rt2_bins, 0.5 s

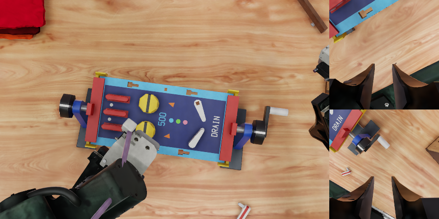R 259 -239 220, 45 34 -82, 59 -81 0, 29. L 165 100 125, 40 -20 -90, -59 -80 -8, 29. Camera 148 -1 755, 24 0 -97, 0 -100 0

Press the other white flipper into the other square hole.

0 128 128 128 128 128 128 173 110 98 121 114 108 128 172
